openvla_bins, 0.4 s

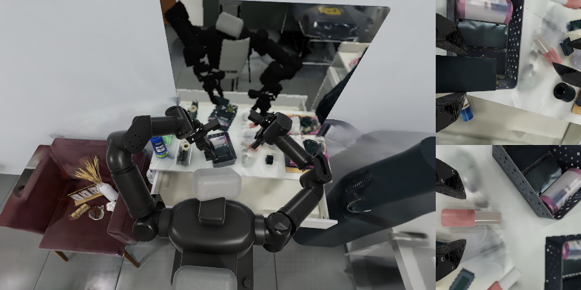R 205 -13 1291, -32 40 86, 41 -76 50, 64. L -13 49 1195, 47 49 73, 25 72 -65, 58. Camera 1129, 1 -55 -84

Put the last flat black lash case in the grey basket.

128 128 128 128 128 128 175 154 117 141 111 135 117 124
